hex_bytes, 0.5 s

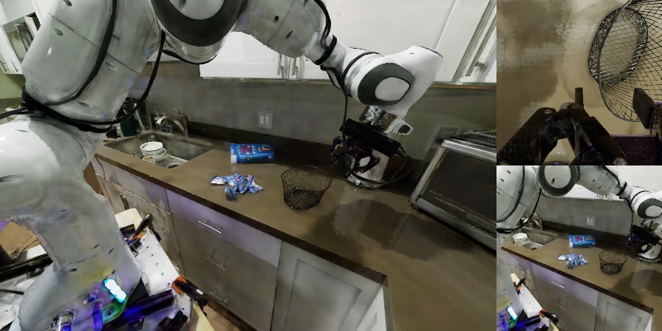R 312 277 528, -22 95 23, -73 -32 61, 52. Camera 448, 1 45 89, 100 -1 0

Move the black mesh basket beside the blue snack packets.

8057FF7FB80F8027FF67B
